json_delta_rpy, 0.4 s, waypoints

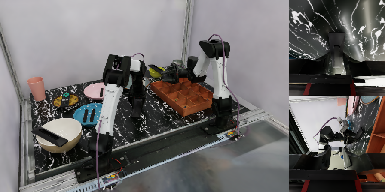R 363 -185 152, 36 93 -1, -2 0 -100, 40. L 342 -8 16, 17 -11 -98, -52 -86 1, 44. Camera -633 421 705, 78 -37 -51, -44 -90 0

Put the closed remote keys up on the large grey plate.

{"right": {"position": {"x": 0.1, "y": 0.3, "z": -0.3}}, "left": {"position": {"x": 2.5, "y": -0.9, "z": 73.5}, "rotation": {"roll": -2.6, "pitch": 0.2, "yaw": 0.8}, "grip": 0.33}}
